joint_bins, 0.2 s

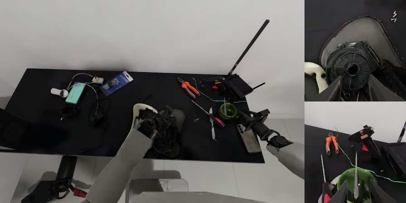R joints 12 -65 33 89 -56 25 2, 489 -423 161, 90 33 -29, 35 -94 0, 27. L joints -6 15 -30 -98 -6 44 21, 461 -12 105, 45 -45 -77, -71 -71 0, 37. Torso joints -65. Base. Camera 161 61 893, 47 0 -88, 0 -100 0

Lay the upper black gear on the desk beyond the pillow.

128 128 128 128 128 128 128 78 128 128 128 128 128 128 128 108 128 128 128 128
